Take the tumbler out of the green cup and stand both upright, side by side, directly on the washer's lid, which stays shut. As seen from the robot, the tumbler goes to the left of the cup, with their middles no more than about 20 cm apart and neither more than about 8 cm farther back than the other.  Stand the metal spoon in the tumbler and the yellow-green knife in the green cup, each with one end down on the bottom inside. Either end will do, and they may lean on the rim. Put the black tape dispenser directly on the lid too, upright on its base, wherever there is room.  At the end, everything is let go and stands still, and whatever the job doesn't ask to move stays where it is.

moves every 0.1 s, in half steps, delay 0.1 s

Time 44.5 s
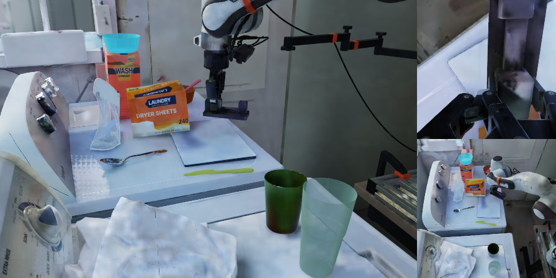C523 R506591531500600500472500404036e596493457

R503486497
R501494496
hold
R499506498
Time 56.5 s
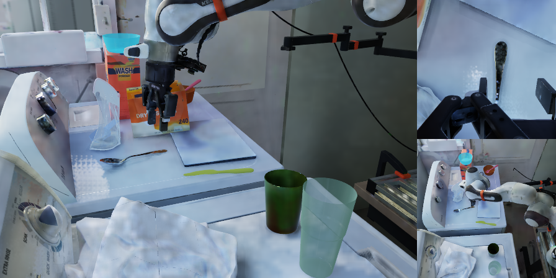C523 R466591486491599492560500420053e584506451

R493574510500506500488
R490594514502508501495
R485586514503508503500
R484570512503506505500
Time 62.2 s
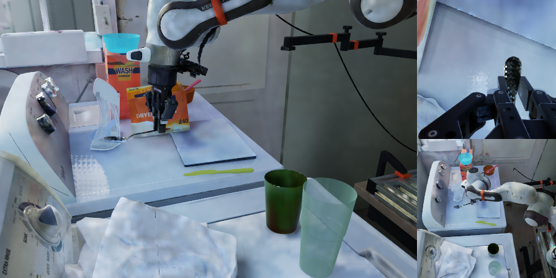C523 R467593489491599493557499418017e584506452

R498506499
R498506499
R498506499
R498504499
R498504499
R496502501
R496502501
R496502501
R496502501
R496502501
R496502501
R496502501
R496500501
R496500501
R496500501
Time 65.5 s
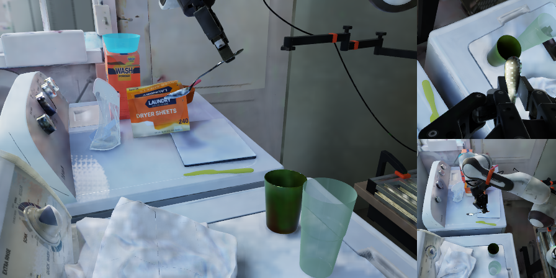C523 R512534440546575452471462412017e589498448

R548444381475546445490
R546466378475546445490
R551476371475546443490
R566482353477548445490
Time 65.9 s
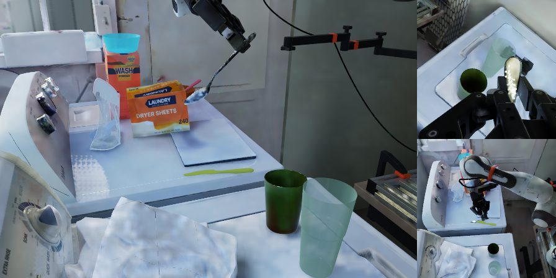C523 R517527421551554433439467428017e594492446

R584482335476550447490
R607482323479548450490
R628484321481546453490
R645498328481544451490
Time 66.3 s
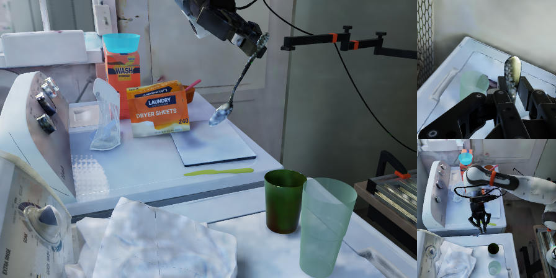C523 R522524398545537419421476444017e605481440

R653514337482544449490
R644528359482542449490
R629530382484540454490
R598518416487534465490
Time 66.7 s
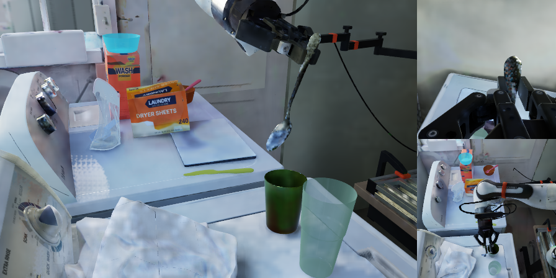C523 R539525375538521410409492459017e622471434

R569502441492528477490
R545490467496522486490
R528486481498516493490
R517486491497512495490
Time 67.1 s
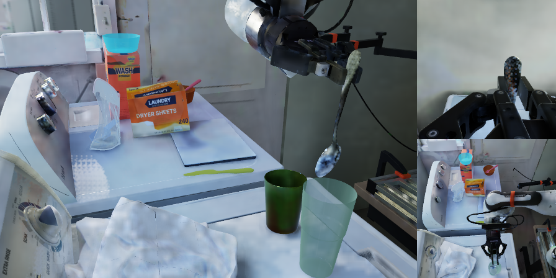C523 R546527369533516407406499467017e631467433

R511488491497510497490
R507490492497508497490
R507490492499508498490
R506490493498506499490
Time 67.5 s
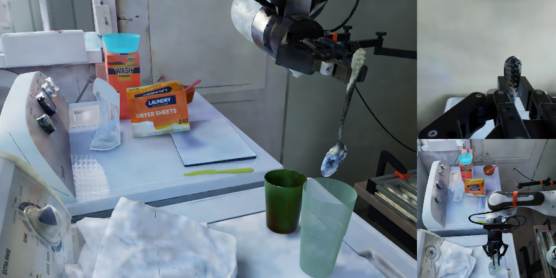C523 R546526369531515406405500469017e633467433

R506492495
R505494497
hold
hold
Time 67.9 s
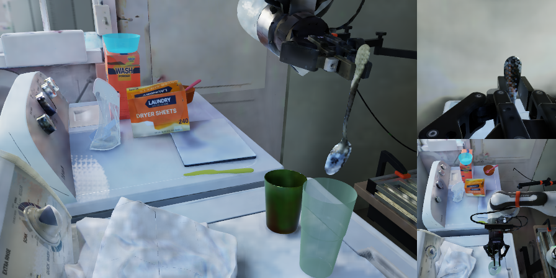C523 R548525368528514405404500471017e636466432

hold
R496502499
R496502499
hold
hold
R496502501
R496502501
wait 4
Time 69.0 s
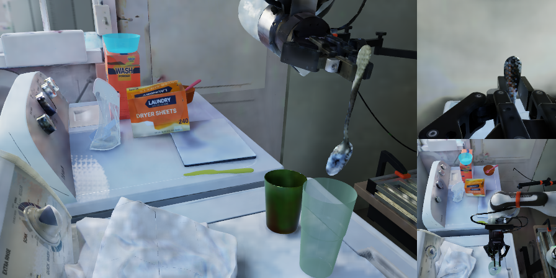C523 R548525368528514405404500471017e636466432

hold
hold
hold
hold
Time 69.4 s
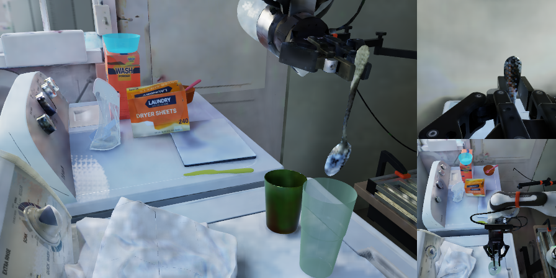C523 R547525368528514405404500471017e636466432

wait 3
R502520499502500501490
R502540499
R503572497506500502490
R504598495508500502490
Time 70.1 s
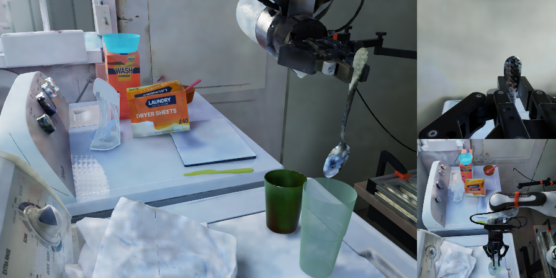C523 R546527368528514405404500472017e634466432

R508616494510498503490
R510622495512498503490
R510622495511498505490
R510618495511498505490
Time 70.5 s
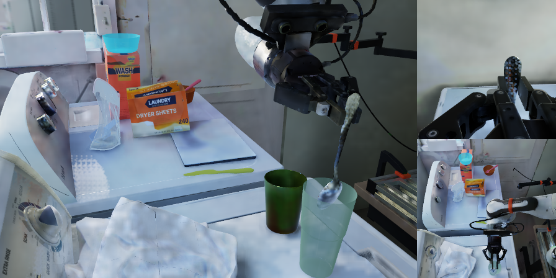C523 R546542367528517405404501472017e629468432

R509612497511498505490
R511606497511498505490
R511588499509498505490
R512570501507496504490
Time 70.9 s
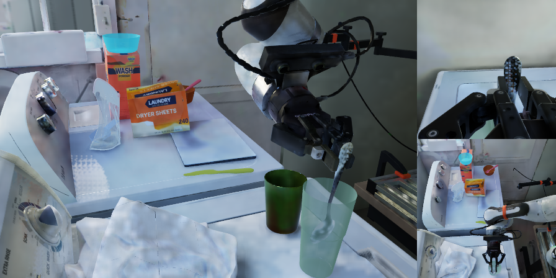C523 R546558365527521406404501472017e622470432

R512552501507496504490
R512542503507496504490
R512536503507498504490
R512534503507498504490
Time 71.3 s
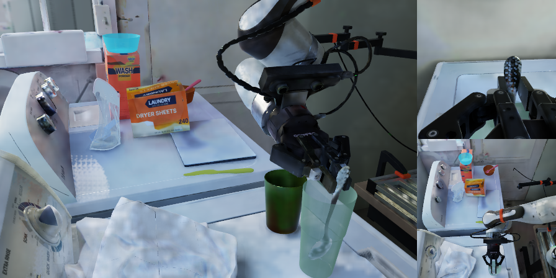C523 R546565365527522406404501472017e618472431

R512526503505498504490
R513520504505496504490
R513514504505496504490
R512512503505498504490
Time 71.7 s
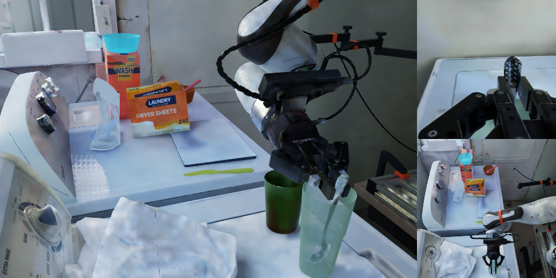C523 R546567365527523406404501472017e617473431

R512510503505498504490
R512510503505498504490
R512508503
R510504503
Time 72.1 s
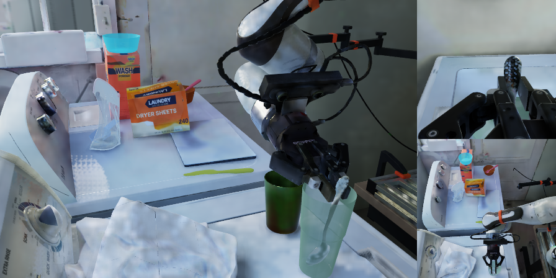C523 R546568365528524407404500472017e617473431

R508502502
R508502502
R508502502
R506502502
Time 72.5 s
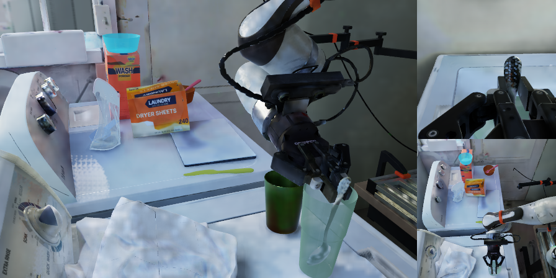C523 R546569365528525407404500471017e617472431

hold
R500494500
R498492499
R496494499
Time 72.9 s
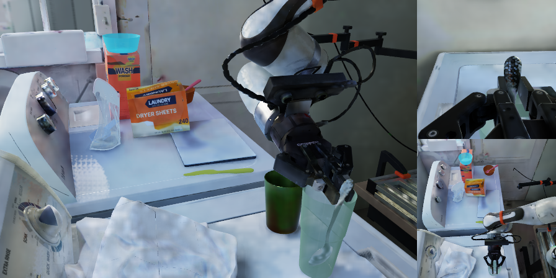C523 R547569366528526407404500471017e618472431

R498496499
R498496499
hold
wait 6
R498498499499500498514
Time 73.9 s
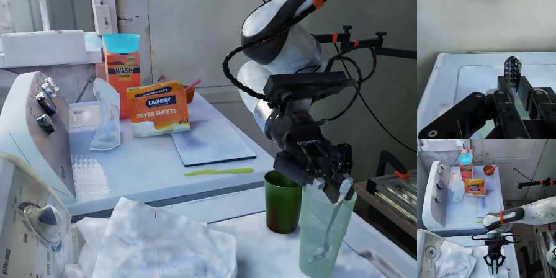C523 R547569366528526407404500471017e618472431

R498496499499500498505
R498496499499500498522
R498496499499500498515
R498496499499500498514
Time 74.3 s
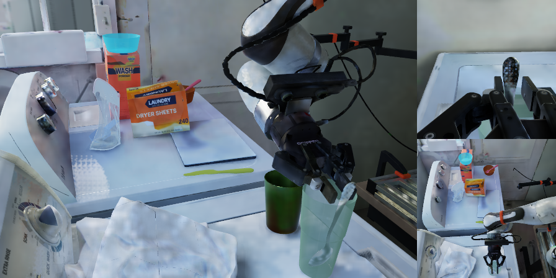C523 R547569366528526407404500471029e618472431

R498494499498500499506
R493480517
R487464536
R475446576500498500500
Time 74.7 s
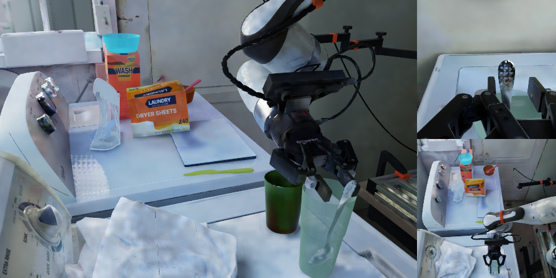C523 R547568366528525407404500471039e618472431

R469434612503496503500
R470456623515486519500
R473482619526476533500
R479512606533466545500
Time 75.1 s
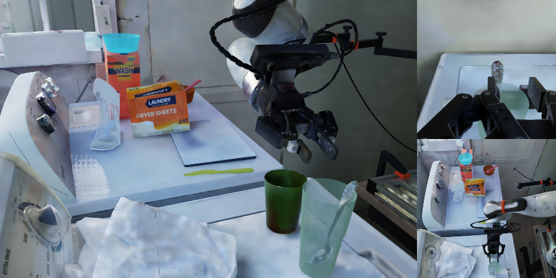C523 R542559380528528408405497470039e620471434

R480532596535460550500
R478544596537458553500
R472554600536460554500
R467558605537460557505
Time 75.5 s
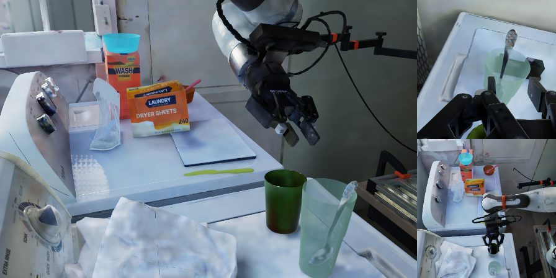C523 R539561395534550421414483452039e621471435

R464558606537460559505
R465554604537458559505
R467550605537458559500
R469548604537458559500
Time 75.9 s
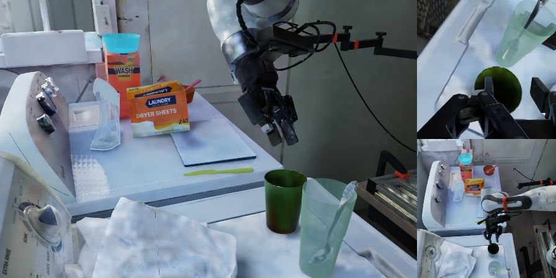C523 R534569410531572438431472434045e622471435

R471548604537458559500
R478550604537456557500
R482550603537456557500
R483548601539456557500
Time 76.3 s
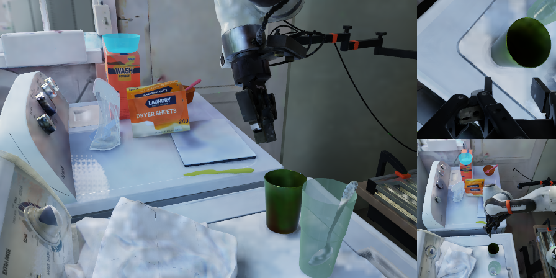C523 R528575426518588457452470417045e626469435

R483548599539456557500
R485546600539454557505
R488544599540454556505
R488542597539454553505
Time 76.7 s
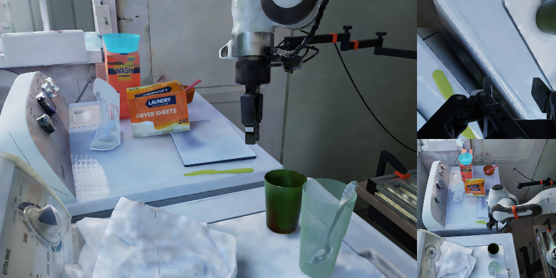C523 R523582443496597478479478405050e631467435

R489538595539454551500
R490532583534458546500
R494528571532462541500
R497520553526470531500
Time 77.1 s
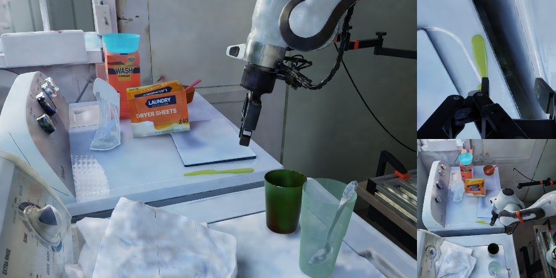C523 R519588456475597491499491400052e634467435

R499512537520476523500
R500506521514482515500
R501500511509486511500
R500498506506488508500
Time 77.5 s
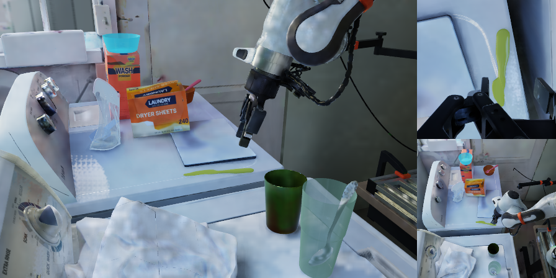C523 R519589460469595496505497400052e634466436

R501498504507490506500
R501498504507490506500
R501498504507490506500
R503500503505492504500
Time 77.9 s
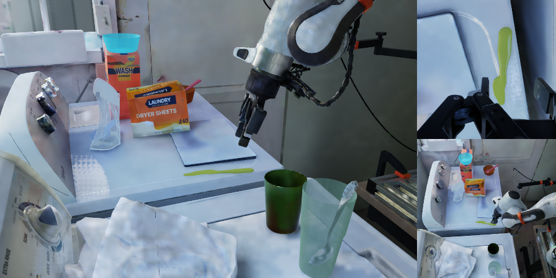C523 R519589460467594496507498400052e634466436

R504500501503494503500
hold
hold
hold
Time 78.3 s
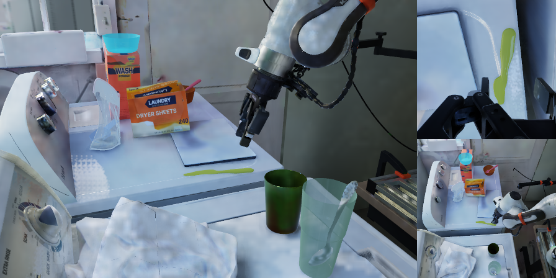C523 R519589461466594497510500400052e635466436

hold
R497524497500502500495
R495548496500502500495
R494578498501500498492
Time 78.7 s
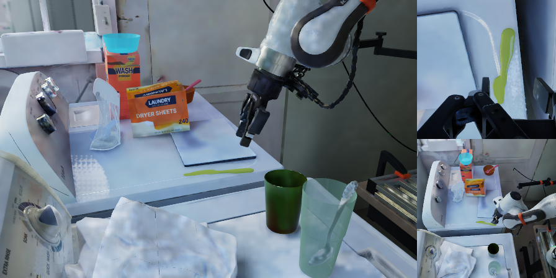C523 R520590460465594496509500400046e633467436

R492600500
R489598503
R486586504
R484564504
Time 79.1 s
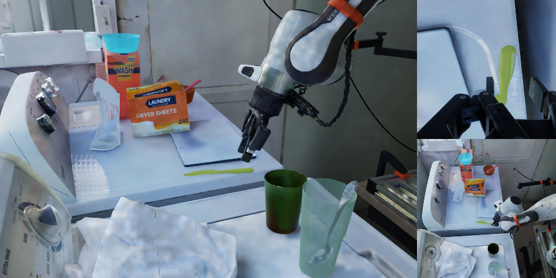C523 R521602459466594496510500400042e627469435

R480544504
R477534506
R479530506
R479524506
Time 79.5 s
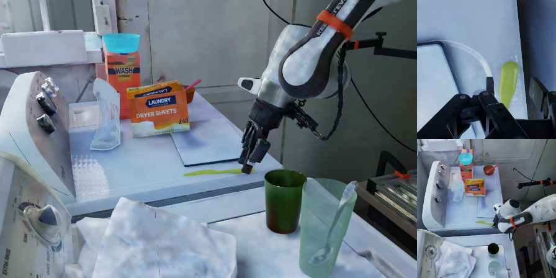C523 R521607459466594497510500400042e622470435

R481518507
R479514506
R480512504
R482510505
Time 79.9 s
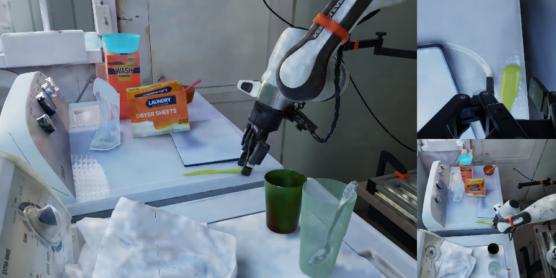C523 R521608459466594497510500400042e621471435

R482512503
R484512504
R489510503
R493506502
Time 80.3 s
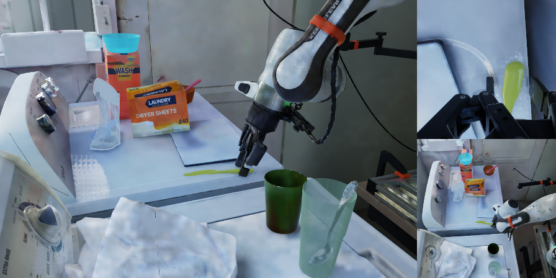C523 R519609460466594497510500400042e619472435

R499504502
R501504502
R503504503
R503502503500502500487
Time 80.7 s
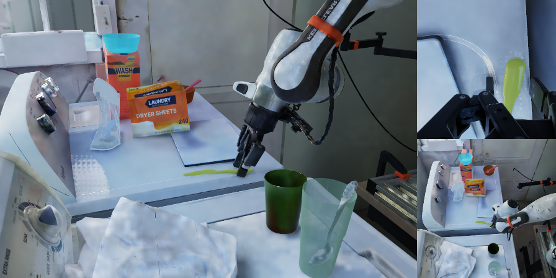C523 R518609460466594497510500400042e618472435

R503502503500502500487
R505500504500502500476
R508500502501502498486
R508500502501500498472
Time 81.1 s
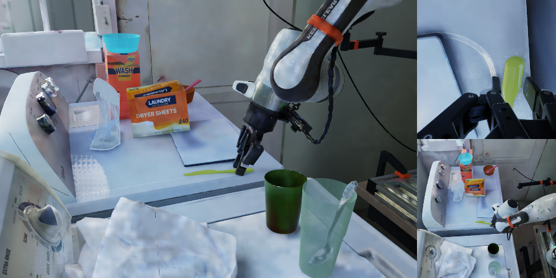C523 R518608460466594497510500400025e619472435

R510500501501500498480
R510500501501500498481
R510500501501500498481
R510500501501500498481
R510500501
R514478502
R518456501
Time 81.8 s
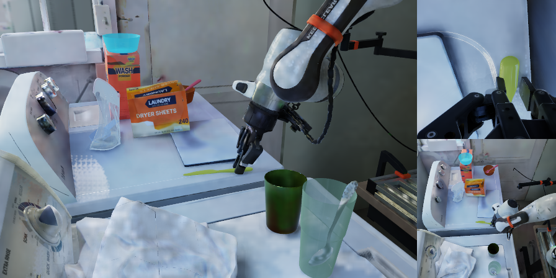C523 R518608460466594497510501400020e619472436

R524428497
R527402485
R528402477494500500490
R528412475491500502490
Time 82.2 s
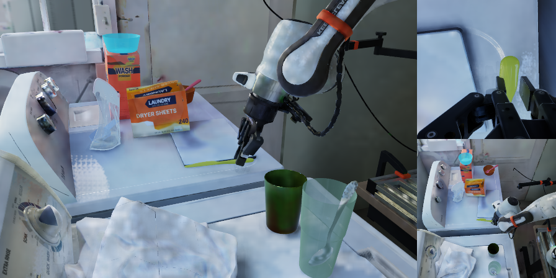C523 R519602463467594500510503401020e623470436

R526440474494500500490
R521462477494500500490
R517478478
R513484479
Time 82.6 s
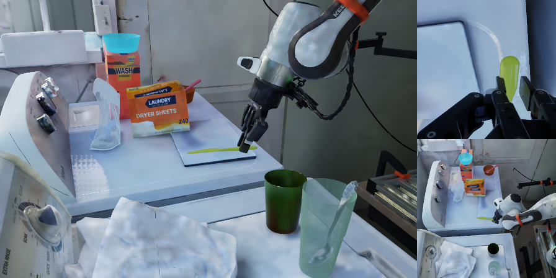C523 R520595463466594499510502400020e631467436

R510484480
R508482479
R507482483
R507486490
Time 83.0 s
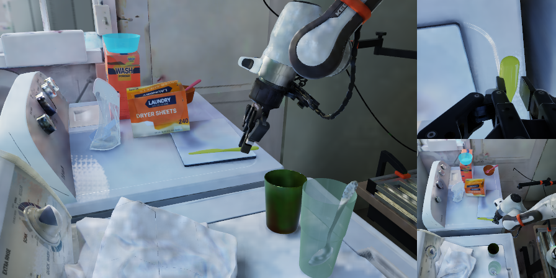C523 R521595461466594497510501400020e632467436

R506492495
R504498499
hold
hold
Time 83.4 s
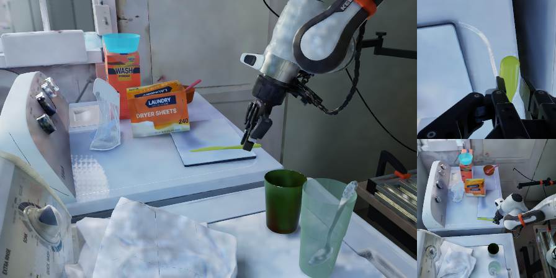C523 R522593460466594496510500400020e635466436

R498504501
R496502501
R496502501
R496502501
R496502501
R495502503
R495502503
R495502503
R495502503
R495502503
R495502503
R495502503
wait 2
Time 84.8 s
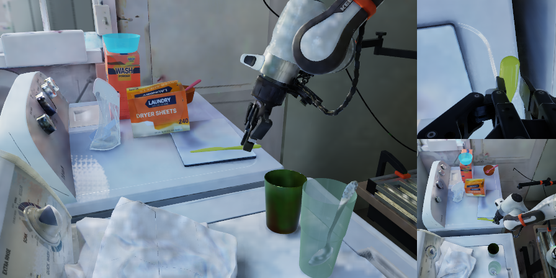C523 R522593460466594496510500400020e634466436

R503486490500502492490
R508472479499504483490
R517442457497508468490
R524412440494512457490
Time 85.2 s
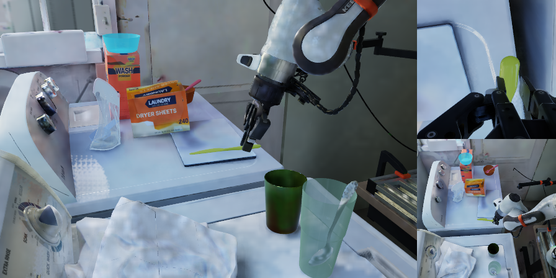C523 R522592458474596497508499400020e635466435

R531384424494514448490
R533370416494516444490
R536364406494516442490
R536366400495516440490
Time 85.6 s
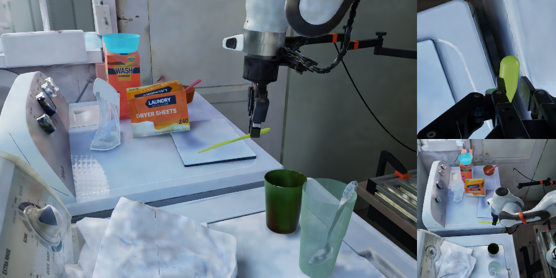C523 R526578448498600495501495400020e637466434

R533376395495514438490
R529388394496514436490
R522406390495514434490
R517420386491516433490
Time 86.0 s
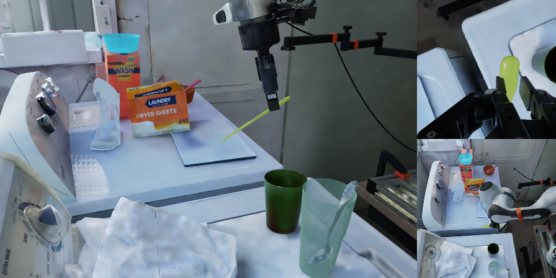C523 R535556431532595493490496401020e630468432

R514436383489516432490
R514444383489516432490
R512458389490514436490
R511466393489514438490
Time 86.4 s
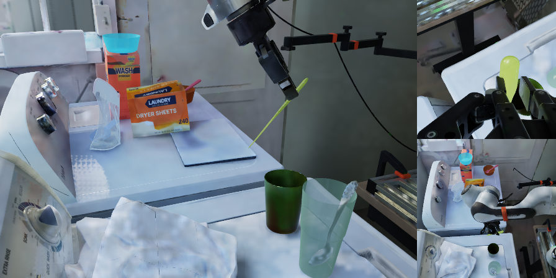C523 R540548418557581487481497402020e616473430

R507476406491512447490
R505480418490510455490
R502484436491506468490
R503482447490504476490
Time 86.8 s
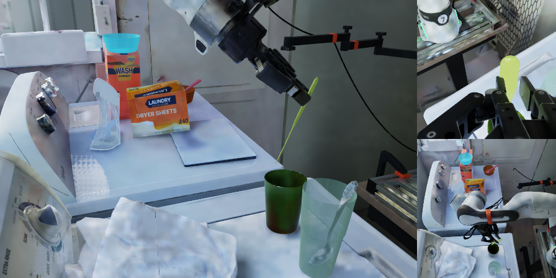C523 R542546405575563481474502403020e602482428

R503480461492502485490
R502480471492502491490
R502480480493502496490
R501480482492502498490
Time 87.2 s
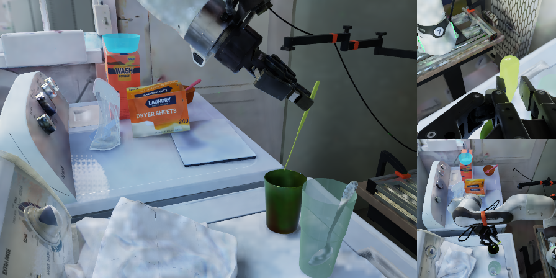C523 R542546402579558480473503404020e598486427

R503480482492502498490
R503482482492502498490
R504486487492500498490
R502492492
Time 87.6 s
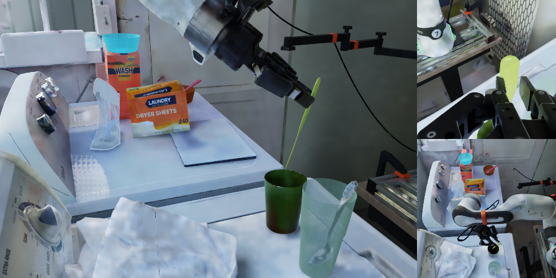C523 R542545400579557478473501404020e598486427

R501496496
hold
hold
hold
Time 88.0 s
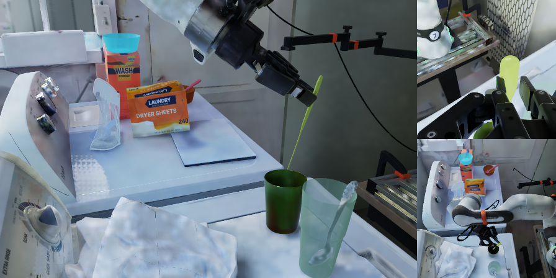C523 R542544399580556478473500404020e598486427

hold
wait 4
R502522501501500502490
R502544501502500507490
R504578499505500512490
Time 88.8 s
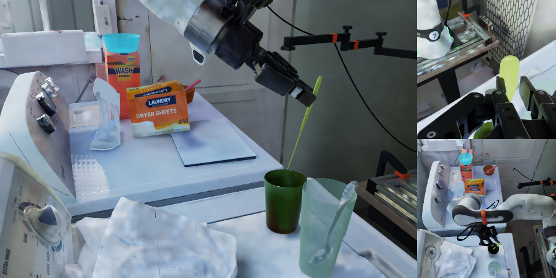C523 R542544400580556477473500404020e598486427

R505608497506500516490
R512624501506498521490
R520628504508496523490
R524612505508496523490
